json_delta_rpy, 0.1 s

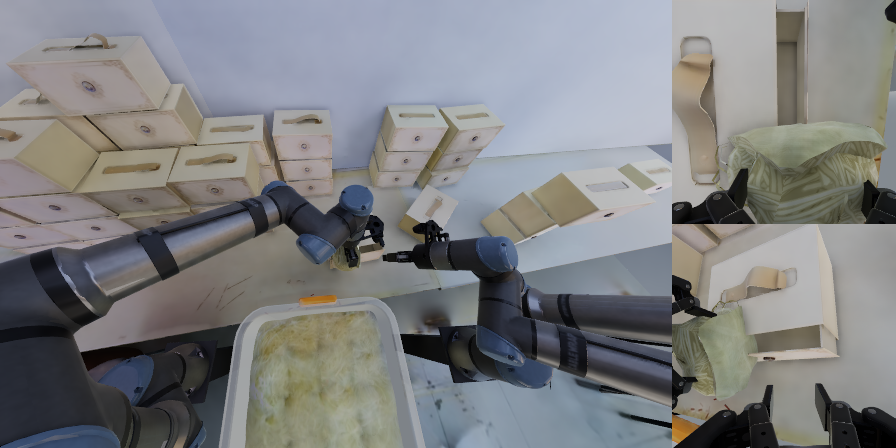R 299 -207 168, 28 48 -83, 15 -88 -46, 42. L 337 -57 147, 0 -1 -100, -98 -17 0, 87. Camera 89 17 785, 49 -6 -87, -5 -100 4

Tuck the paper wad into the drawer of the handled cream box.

{"left": {"position": {"x": 0.0, "y": -0.2, "z": -1.1}}}
